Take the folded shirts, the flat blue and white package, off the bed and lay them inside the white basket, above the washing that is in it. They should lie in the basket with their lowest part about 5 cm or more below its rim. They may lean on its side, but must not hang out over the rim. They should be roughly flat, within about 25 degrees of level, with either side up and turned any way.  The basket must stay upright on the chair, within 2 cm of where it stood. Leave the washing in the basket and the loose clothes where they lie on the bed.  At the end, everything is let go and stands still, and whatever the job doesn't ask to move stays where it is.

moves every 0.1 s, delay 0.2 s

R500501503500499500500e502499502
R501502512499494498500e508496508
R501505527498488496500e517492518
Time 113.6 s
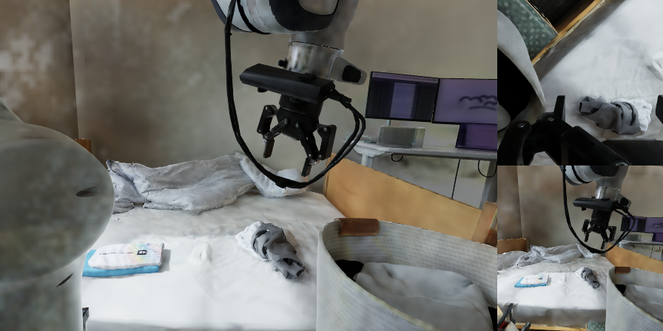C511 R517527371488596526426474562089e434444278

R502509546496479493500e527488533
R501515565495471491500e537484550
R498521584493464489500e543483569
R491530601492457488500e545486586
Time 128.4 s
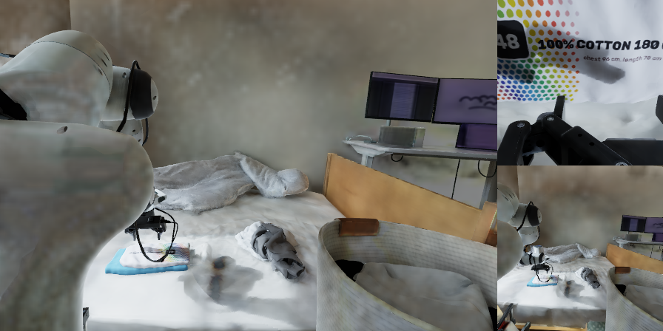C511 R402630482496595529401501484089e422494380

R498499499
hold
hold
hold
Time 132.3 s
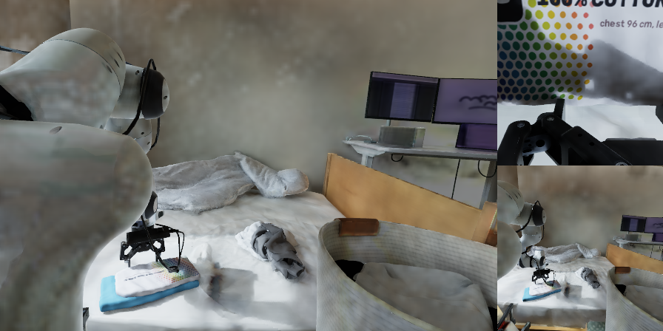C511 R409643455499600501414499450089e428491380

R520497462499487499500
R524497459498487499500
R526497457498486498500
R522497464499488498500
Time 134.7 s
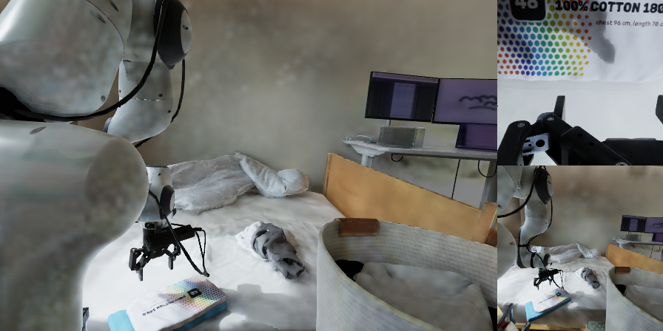C511 R434625423499600501425500434089e443465365

R504494489498497499500
R503500493498497499500
R504500497498497499500
R504499499
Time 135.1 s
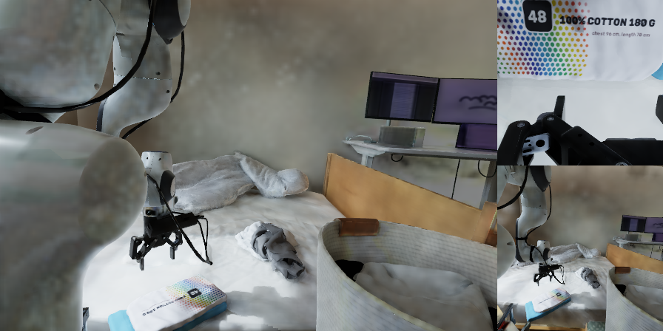C511 R436617420499600501425500434089e445458357

R504499501
R503498502
R502498503
R501498503
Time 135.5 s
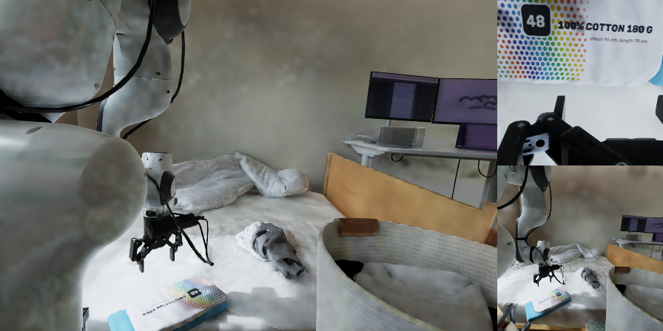C511 R436617419500600499426499432089e445457357

R501499503
R500500502
hold
hold
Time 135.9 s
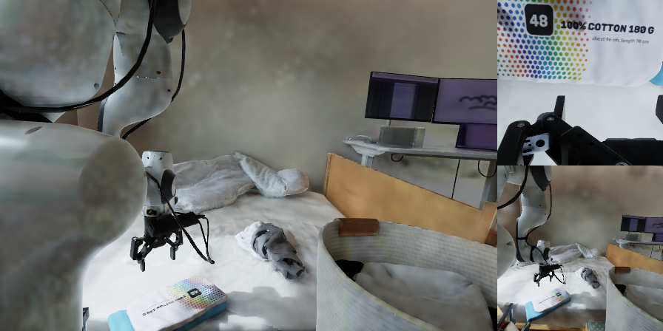C511 R436617419500600499427500432089e445457357

hold
R501502499e500501501
R504503496499503500500e501501501
R509506490497505500500e501502502
R514509483494508501500e502502502
R518512476492511502500e503503503
R520515469490514503500e504504504
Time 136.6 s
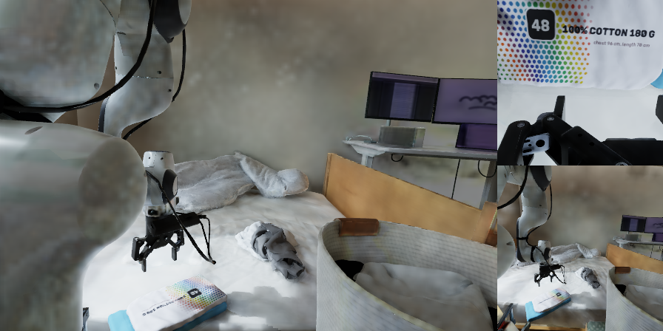C511 R438617418501600498426499433089e445457357

R522518461489515504500e505505505
R521519455487517505500e505505506
R519520449486519507500e506506507
R516519446486521509500e506506507
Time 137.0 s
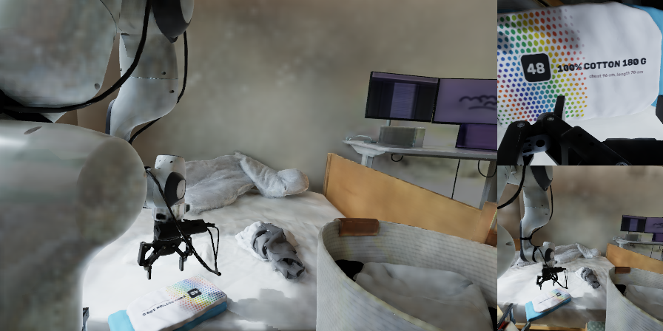C511 R445620410498599487417491444089e446458357

R512517445486523510500e507507507
R507515444486524512500e508507507
R501513446487526513500e508507507
R495510449489527514500e508507507
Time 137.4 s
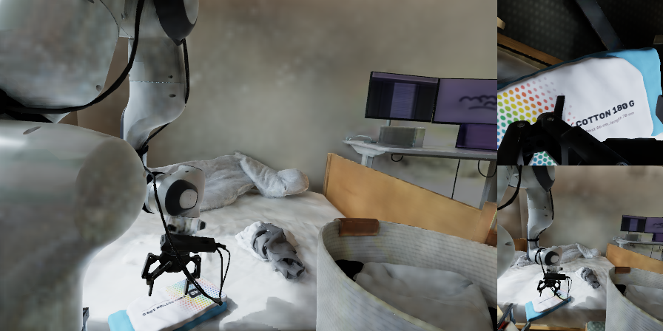C511 R451624394486595473409477466089e448459359

R490508455491529515500e508507507
R486506462494530516500e509507507
R483504470496531516500e509507507
R483503479499532516500e510508507
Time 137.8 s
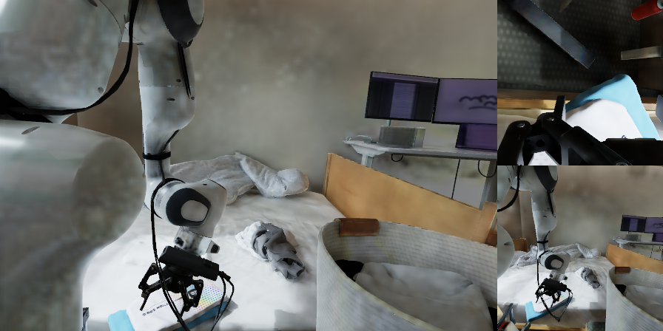C511 R449626379463588469408460495089e451460360

R484502488501532515500e510508507
R488501497504532514500e510508506
R492501506507533512500e510508506
R498501513509533510500e510508506
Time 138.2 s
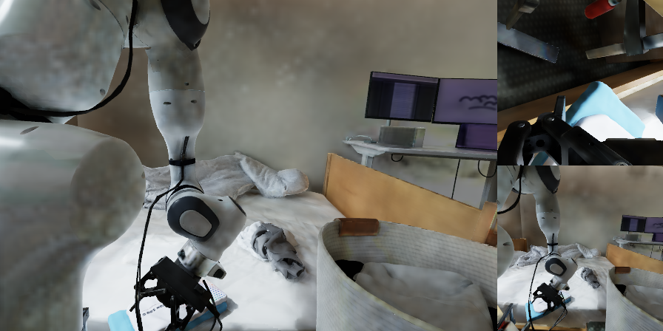C511 R443625374440578483420444524089e453461361

R504501517510532507500e510508506
R511502520511531505500e509507505
R517502522511530503500e509507505
R522503522511528501500e509507505
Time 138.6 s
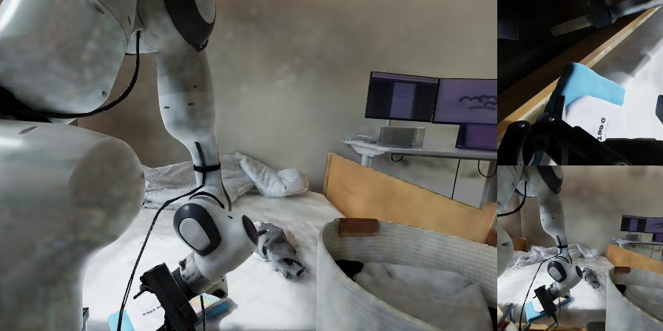C511 R441623380430570511439432541089e456463362

R526503520511526499500e508507505
R529504517510524497500e507507505
R530504513509522496500e506506504
R529505509508519495500e505506504
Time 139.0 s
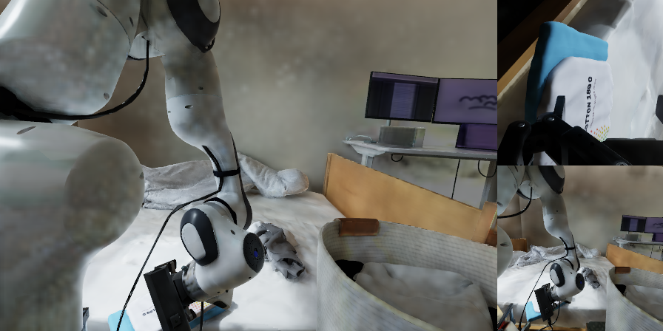C511 R446621390434564539453424546089e458464362

R527506505506517495500e505505504
R523507500504513495500e504505504
R517508496501510496500e503505504
R511509492500507497500e502504504
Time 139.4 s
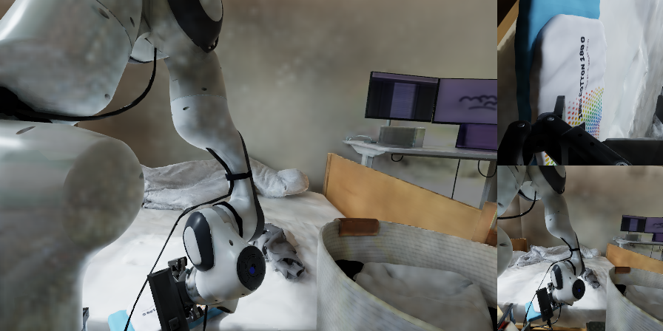C511 R453619397443560556460420545089e459464362

R507509490499505498500
R506510488498504498500
R506510488498504498500
R506510488497504497500
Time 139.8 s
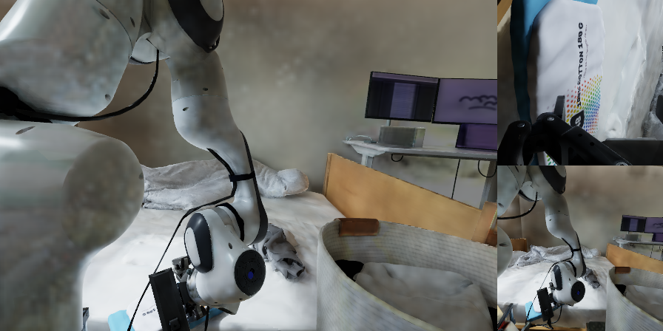C511 R456619398446559560461419544089e460464362

R504509489498503498500
R503507492498502498500
R502504496
R502502499
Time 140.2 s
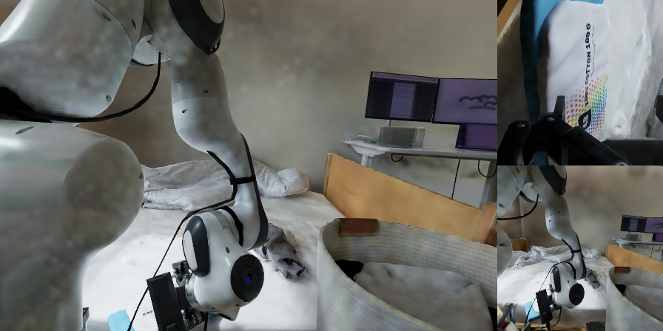C511 R457621396449560561461420547089e460465363

hold
hold
hold
R500499502
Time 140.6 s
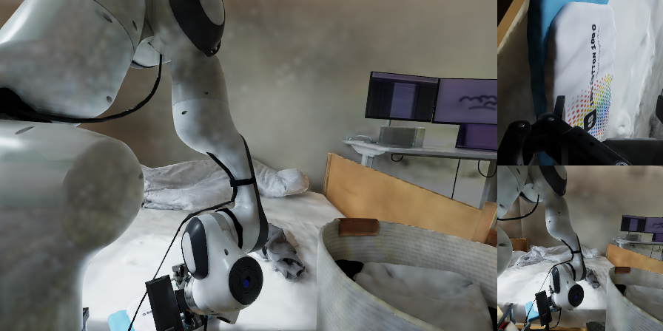C511 R457622395450561561461421548089e460466363

R499499502
R499498502
R499498502
R499498502
R499498502
R499499502
R499499501
hold
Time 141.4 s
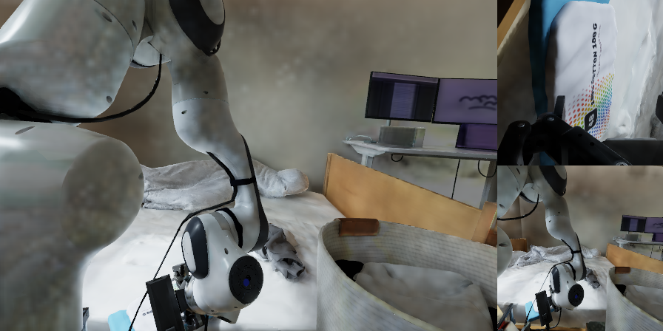C511 R457621395450562561461421548089e460466363

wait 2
R499512498
R499524497500499501500
R499538496
R500550496
R501557497
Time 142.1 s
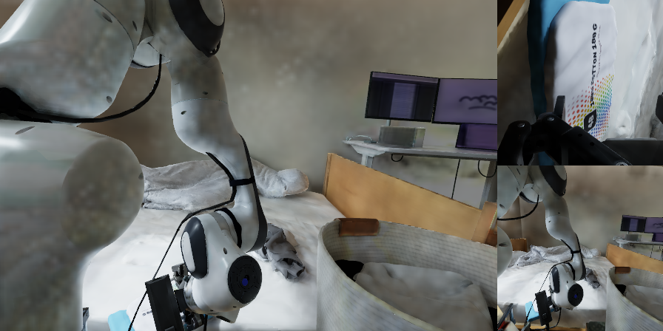C511 R457623395450562560460422548089e460467365

R502561497
R502557498
R502552499
R499539504
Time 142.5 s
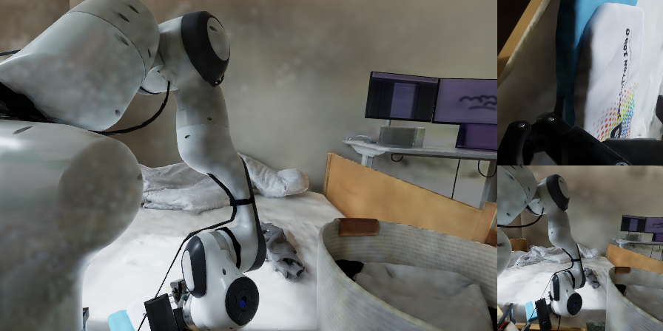C511 R456635395450563559460422548089e462478372

R495527509
R492516513
R490509515
R490506514
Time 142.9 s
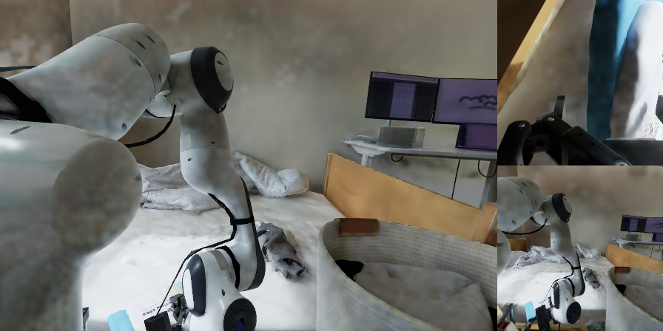C511 R455645396449563559460422548089e463488378

R489506513
R492505508500500500487
R495504504499500500487
R499497500499500500484
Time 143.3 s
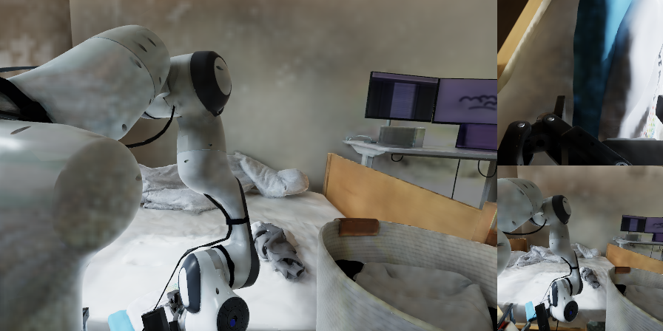C511 R451645401449561561461421546087e462489378

R502490499499501500493
R503483498499501500460
R502477497499501501460
R501472497499501501460
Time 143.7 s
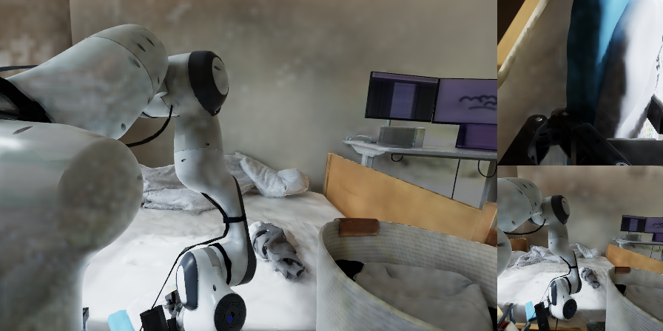C511 R450645402449562560459421546068e461488378

R499471497499501501460
R495469500498500501460
R491468499497499501460
R490465499496499501460
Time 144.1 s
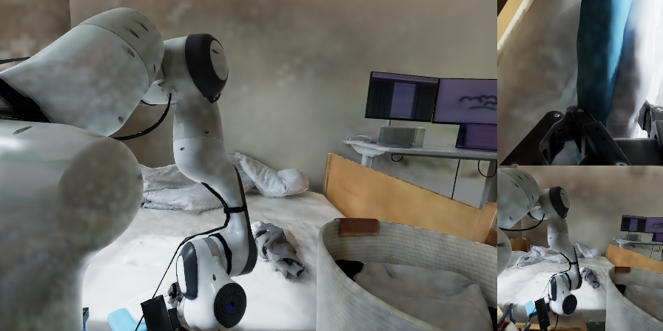C511 R451638404451561562460420545045e460481375

R490462498496499502461
R497459493496500502465
R506457487496501501470
R518450478495503500475
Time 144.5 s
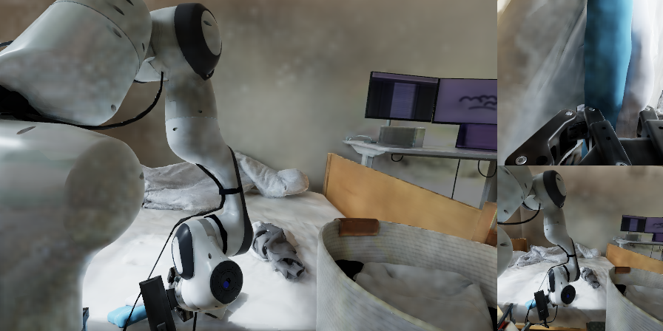C511 R449627408451560563461420545027e457471369

R525438476497505501477
R527424479499507502477
R527415481500508503477
R515431487501507504490
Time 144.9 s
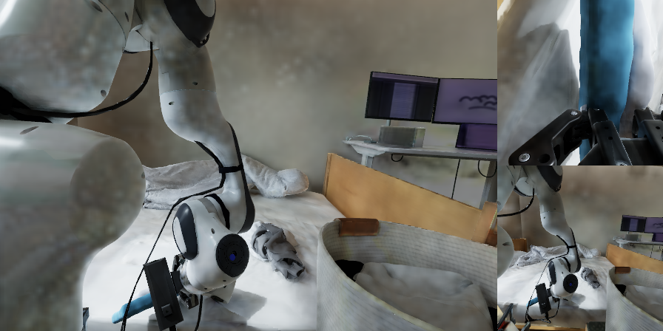C511 R455617403454565561459424551023e456460358

R514430487502507504490
R515429484502507504490
R521424481501507503490
R525417482502508503490
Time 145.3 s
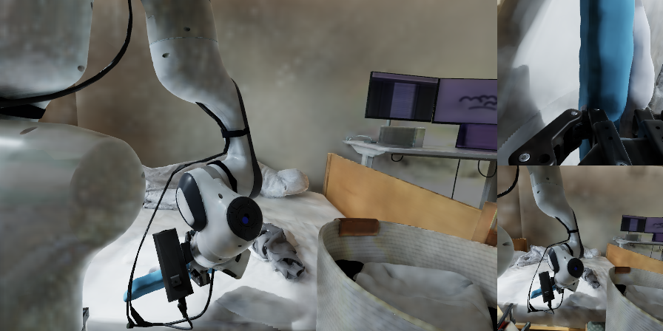C511 R463599400459566562462425555023e455446335

R526412483503509503490
R515432487505507503490
R514433486505508503490
R514435483503507503490
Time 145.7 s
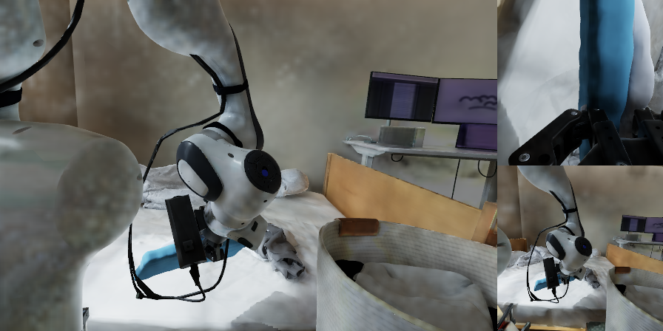C511 R473580396463569563465427559023e453440307

R519431481501507502490
R523424482501508502490
R523421481501508502490
R521423479500508502490
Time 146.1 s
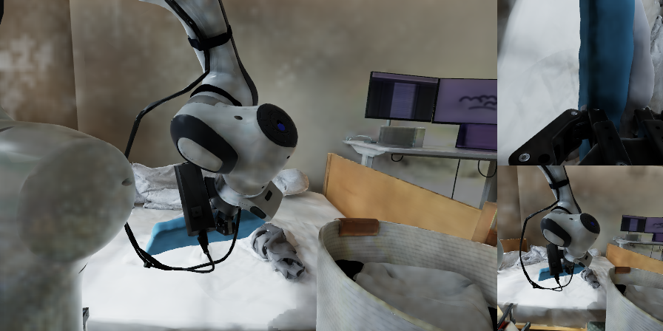C511 R481562393468568566469427561023e443443282

R522425479499507502490
R521431481499507503490e447519489
R520436482498506503490e459513499
R517448484497504503490
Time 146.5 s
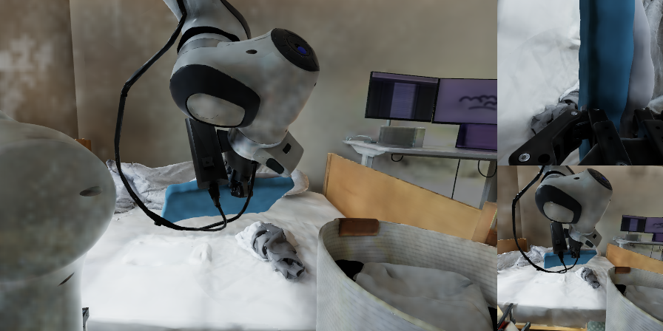C511 R490539388476567570474426562023e425450269

R515458486496503504490
R508474490496501504490
R503487493495500504490
R499496494495499504490
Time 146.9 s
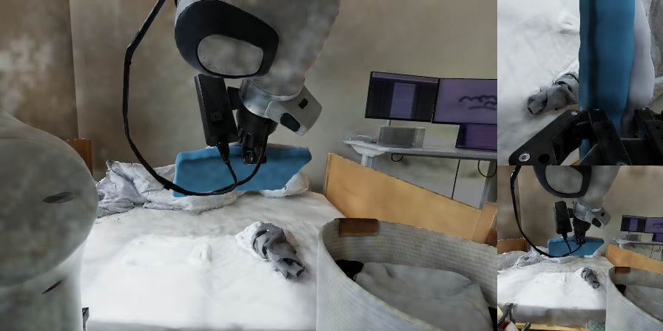C511 R496523385481566573477425562023e415454267

R497499494496499504490
R498500494496499504490
R498499494496499504490
R499499495497499504490
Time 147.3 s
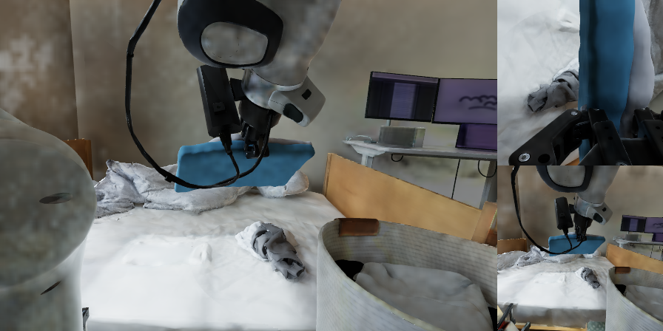C511 R497522384481567572478426563023e415454267

R499499498498499503490
hold
hold
hold
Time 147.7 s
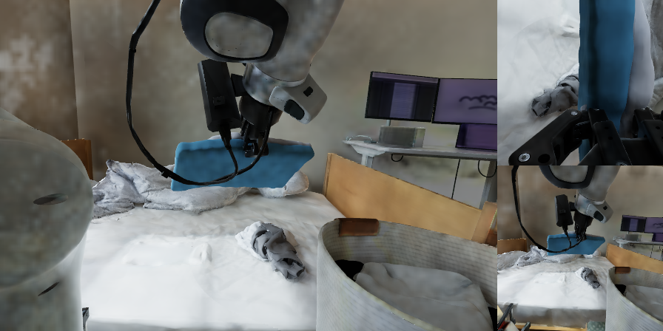C511 R496521383479568570479426565023e414454268

hold
hold
hold
hold
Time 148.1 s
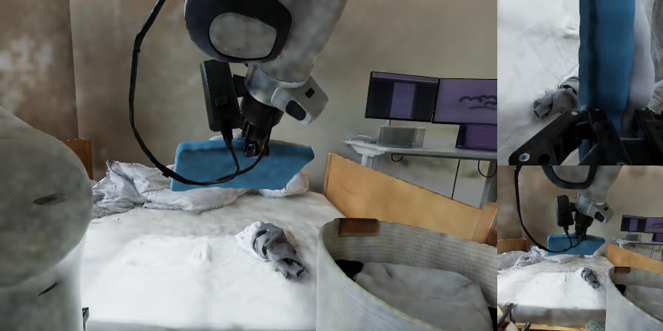C511 R496522383478568570480427565023e415453269

hold
R509499496
R518499491500501500490
R531499485500502500490
R541500481500503500490
R537501483
R539502483500502499490
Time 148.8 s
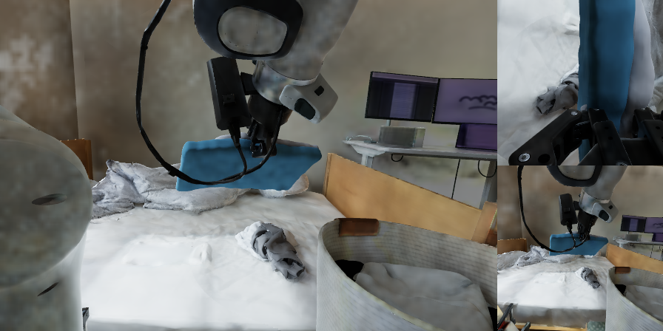C511 R501521381479568570482427566023e417452270

R540503482
R544503480499501499490
R534503485e517487520
R535503485499501499490e519487521
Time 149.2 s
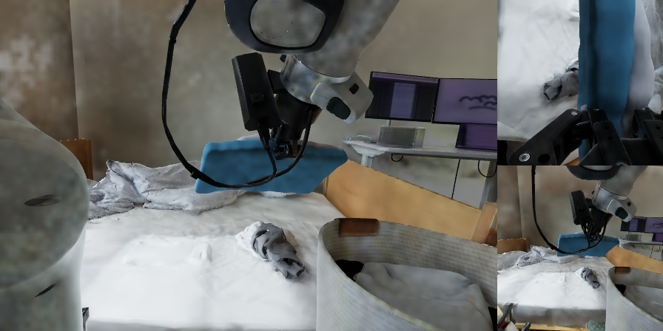C511 R513520375482568571485427567023e421449273

R537503484499501499490
R542502482500502499490
R533502485
R535502484
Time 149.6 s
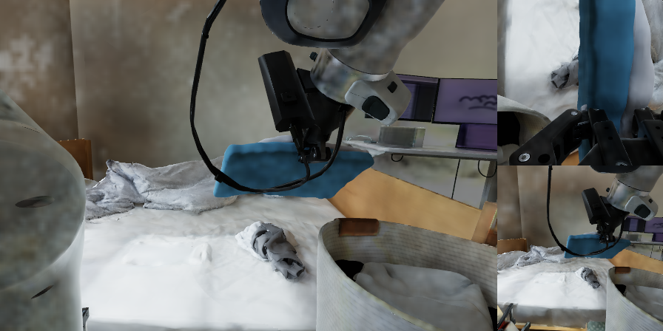C511 R523521370485569571487428568023e426446278

R537502484500500499490
R542501481500501499490
R534501486
R535501486500501499490
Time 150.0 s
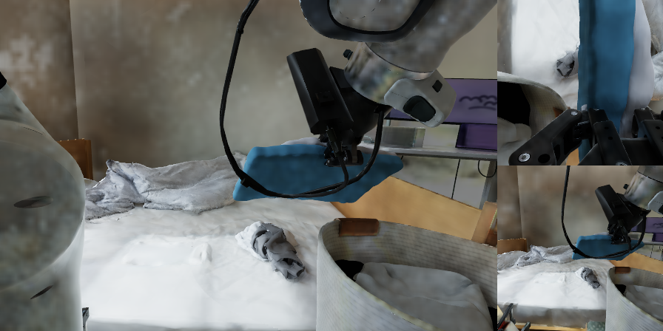C511 R534521365487569571489428568023e432443282

R537501487500501499490
R542500485500501499490
R533500489
R536500490501501499490
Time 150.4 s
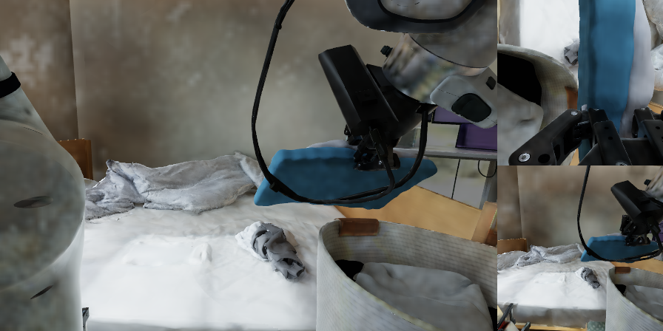C511 R544521359489570570491429570023e439441286

R538500491
R544498489503502499490
R536498493503501499490
R538499493502502499490
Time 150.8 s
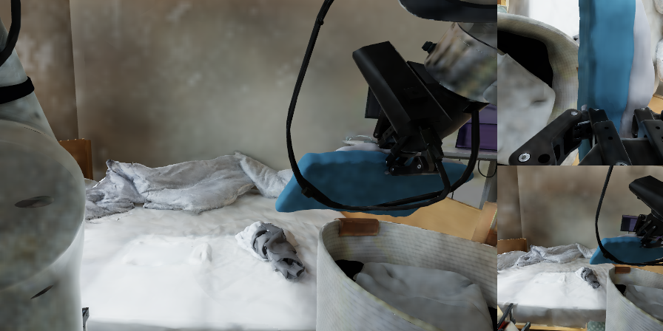C511 R554521354491572569493430571023e446440291

R540499492502502499490
R545498490503502498490
R535498493503501498490
R537504492502501498490
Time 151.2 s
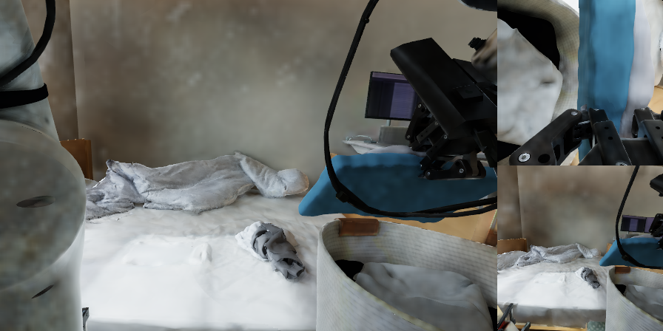C511 R565521349493572569496431572023e453440297

R539508491502502499490
R533507493502501499490
R530518493
R526527494502501498490
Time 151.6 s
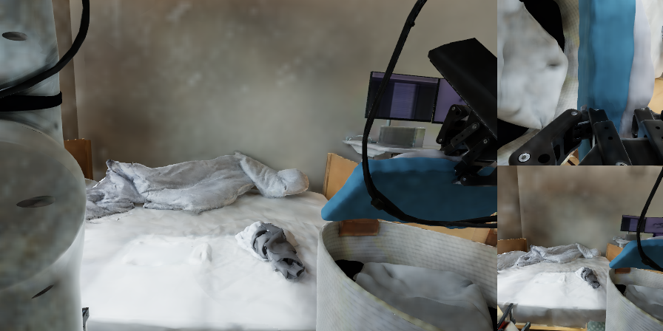C511 R574522345495572569497431572023e462441303

R520537497503501498490
R514543498503501498490
R510542499503500498490
R508540500503501497490
